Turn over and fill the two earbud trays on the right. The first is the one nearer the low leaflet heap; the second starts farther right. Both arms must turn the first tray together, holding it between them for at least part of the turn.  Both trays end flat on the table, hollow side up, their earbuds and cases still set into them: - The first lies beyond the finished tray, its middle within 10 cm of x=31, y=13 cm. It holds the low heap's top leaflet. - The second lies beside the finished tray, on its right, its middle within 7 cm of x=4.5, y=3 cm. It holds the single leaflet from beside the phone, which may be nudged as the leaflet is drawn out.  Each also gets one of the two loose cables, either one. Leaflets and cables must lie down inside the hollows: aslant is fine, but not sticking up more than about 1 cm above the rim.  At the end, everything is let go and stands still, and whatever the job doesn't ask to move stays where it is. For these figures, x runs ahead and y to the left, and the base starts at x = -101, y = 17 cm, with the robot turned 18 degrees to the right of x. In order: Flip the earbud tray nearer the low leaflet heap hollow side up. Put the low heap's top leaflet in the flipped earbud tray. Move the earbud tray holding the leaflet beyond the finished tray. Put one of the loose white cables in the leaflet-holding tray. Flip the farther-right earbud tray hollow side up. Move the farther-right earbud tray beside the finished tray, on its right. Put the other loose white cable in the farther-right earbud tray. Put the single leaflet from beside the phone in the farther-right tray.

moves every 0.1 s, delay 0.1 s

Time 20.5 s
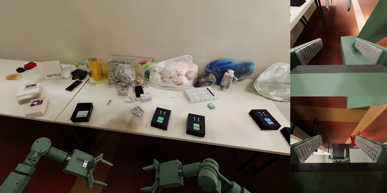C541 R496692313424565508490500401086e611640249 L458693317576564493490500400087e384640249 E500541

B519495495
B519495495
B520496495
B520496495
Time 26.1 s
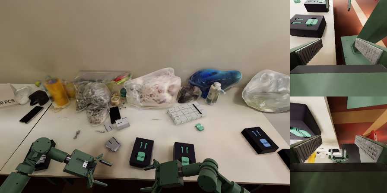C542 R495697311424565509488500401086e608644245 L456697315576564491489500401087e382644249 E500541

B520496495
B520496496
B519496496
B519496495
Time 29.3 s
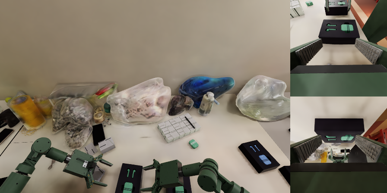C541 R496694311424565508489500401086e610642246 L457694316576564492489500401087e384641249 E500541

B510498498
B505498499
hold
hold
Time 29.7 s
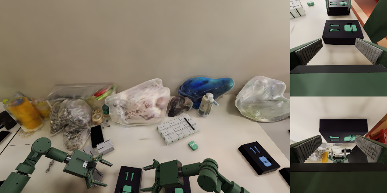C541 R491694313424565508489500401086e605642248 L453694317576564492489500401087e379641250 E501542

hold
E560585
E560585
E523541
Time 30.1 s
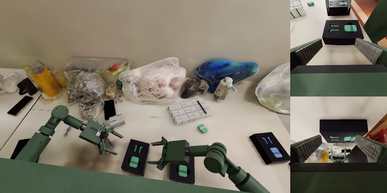C550 R503691310426565518477500403086e608639231 L465691319575564482477500403087e384639262 E508551

E502507
hold
hold
R500503496 L502503496
R500506492 L504506491
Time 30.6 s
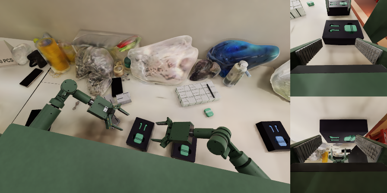C558 R514686311427565524469500405086e612634224 L477686324573564476469500405087e391634273 E512558

R500508491 L505507488
R500508491 L505507488
R500507491 L504506489
R499510495 L503509494
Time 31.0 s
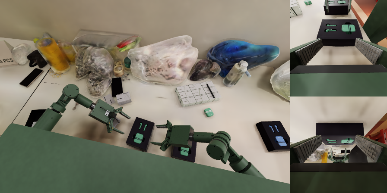C558 R514689308427565524469500405086e612634221 L479689319573564477469500405087e392635269 E512558

R499513499 L502513498
R498514500 L502514499
R498514500 L502514499
R498514500 L502514499
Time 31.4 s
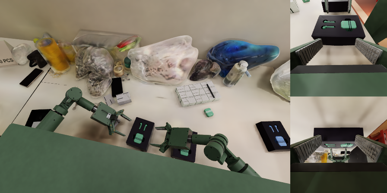C558 R513694307427565524469500405086e612634220 L480694318573564477469500405087e393635268 E512558

R499508500 L501508499
R496506501 L503506499
R493508503 L506508498
R493505503 L507505497
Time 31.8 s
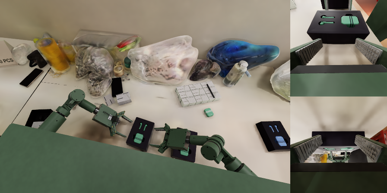C558 R512698308427565524469500405086e611634221 L481698318573564477469500405087e394635268 E512558

R494501502 L507501497
R497494501 L504494499
R499487500 L501488500
R499487500 L501488500
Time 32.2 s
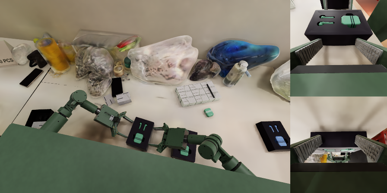C558 R510698308428565524469500405087e609634222 L483698317573565477469500405087e395635267 E512558

R498489498501499501500 L500489496500499499500
R497489496501497501500 L498488493500497499500
R496488495500496501500 L498489491499496500500
R496488495500497500500 L498489491499497500500
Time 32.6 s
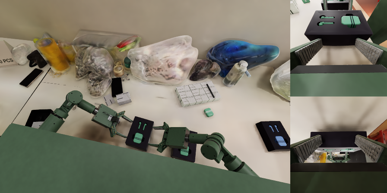C558 R510693307427564522471500404087e610634222 L482693315573564479472500404087e393636263 E512558

R496488495500497500500 L498489492500497500500
R496488496500496500500 L498489492500496500500
R497488496500496500500 L498488492500496499500
R497492497 L499492495
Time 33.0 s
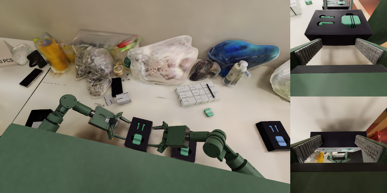C558 R509688305426565518476500403087e611634224 L481688312574565482477500403087e392636257 E512558

R498497499 L500498498
hold
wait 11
R497496498492500503500 L501496498491500502500
R496492497484500506500 L502492497483500503500
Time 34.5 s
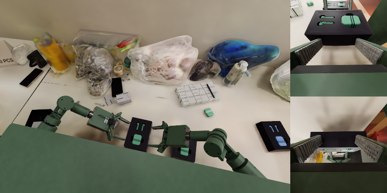C558 R508687304425565515477497403087e611634226 L480687311574564481478497403087e392636256 E512558

R497490500484501507500 L502490500482500501500
R497490500484501508500 L502490499481499500500
R497491500484501509500 L502491499481498500500
R496491500484502509500 L502491499482498499500
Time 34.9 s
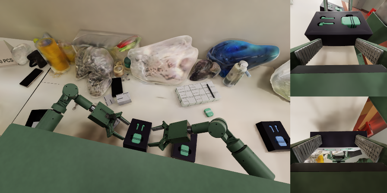C558 R508684303419558500478469407087e610632235 L480684309573558464478470407087e395635269 E512558

R496491500485503510500 L502491500482497498500
R496491500485503511500 L502491500481497498500
R497492500485504510500 L502492500482496498500
R497492501486505511500 L503492500482495497500
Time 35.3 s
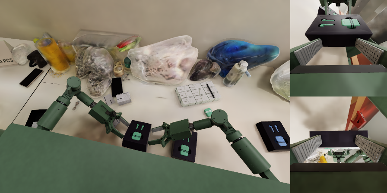C558 R507681302411545491480445419088e609631240 L480681309576545453481446418088e397633278 E512558

R496492501486506511500 L503493500482494497500
R496493501486506511500 L502493500482494497500
R497494501486507511500 L502493500482493497500
R497493501486508510500 L502493501482492497500
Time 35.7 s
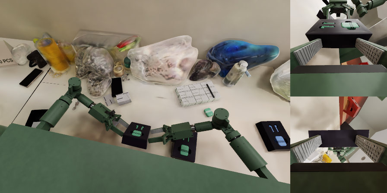C558 R506678302404528492484426435089e607631240 L481678308582528450485426434088e398632282 E512558

R497494501486508510500 L502494500483492498500
R497495501486509510500 L502495501483492499500
R497495501486509509500 L502496501483491499500
R497496501485509508500 L502496501483491499500
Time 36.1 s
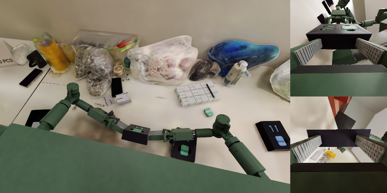C558 R505676303401512500489412454089e605632237 L481676309588513455489412454089e399632281 E512558

R497496502485509508500 L502497501483491500500
R497497501485509507500 L502497501484491501500
R498497501485509506500 L502498500484491501500
R498498501485509506500 L502498501483491502500
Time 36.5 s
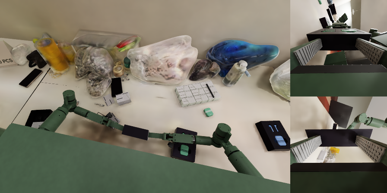C558 R504674304401503513494403476089e603634229 L482674309594503466495403476089e399633275 E512558

R498499502484508506500 L501499502483492503500
R499499502483507505500 L500500502483493503500
R499499502483507504500 L500500502483494504500
R499500501483507504500 L500501502484494505500
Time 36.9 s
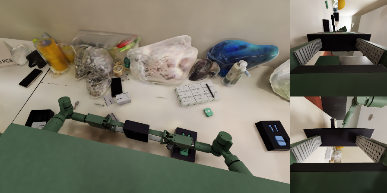C558 R504674305403500525500400502089e601635221 L482674311597500477501400502089e400635267 E512558

R500501501484507504500 L500502502484493505500
R500502501484508503500 L500503502485492505500
R500503502484509502500 L500504502485491506500
R500503501484509501500 L499504501485491507500
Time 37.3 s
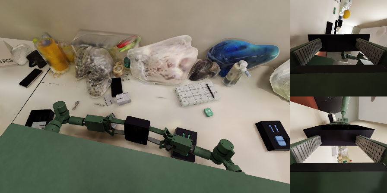C558 R504675307407504536507404527089e599635211 L482675312599504488507404527089e401636258 E512558

R500504501484509500500 L499505501486491507500
R499505500484509500500 L500506502486491507500
R500505501484509500500 L500506502486492508500
R500505501484508500500 L500507502487492509500
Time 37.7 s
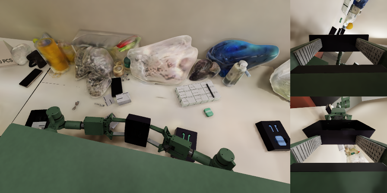C558 R505677308413515548512414549089e599634200 L481677314599514500512414549089e405635246 E512558

R500506501484507499500 L500507502487492510500
R500507501483507498500 L500508502486493510500
R499507501483507498500 L500509502486494510500
R499507502484506498500 L500508502487494510500
